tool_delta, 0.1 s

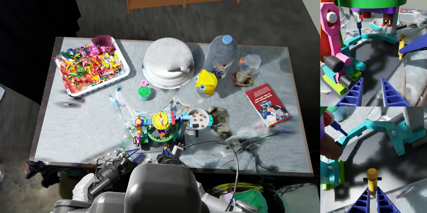R 49 1265 313, -17 58 79, 88 45 -14, 11. L -76 1249 301, 73 21 65, 67 0 -74, 29. Camera 1326, 2 91 40, 100 -2 0

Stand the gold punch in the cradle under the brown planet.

R502498505502508484489 L500500500500500500501
